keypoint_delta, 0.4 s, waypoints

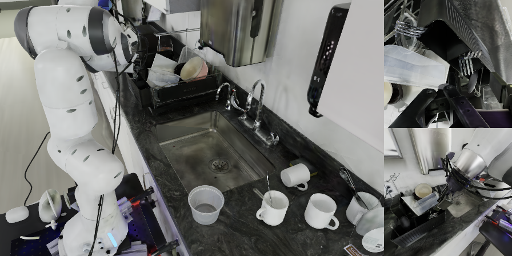R -289 531 1208, 8 80 59, -99 -2 15, 44. Camera 780, 0 59 81, 100 0 0

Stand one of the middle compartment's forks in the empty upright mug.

R512544544487497512477501492
